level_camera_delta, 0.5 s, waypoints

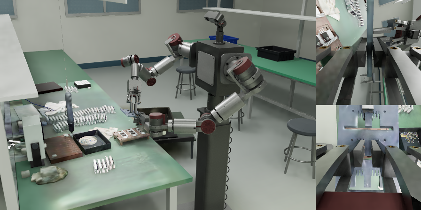R -150 717 1861, -1 78 -62, -92 -25 -30, 12. L -124 722 1778, -33 13 93, 20 -96 20, 10. Camera 871, 0 34 94, 100 0 0

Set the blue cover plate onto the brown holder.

R501502500500500500488 L502496494500500500517
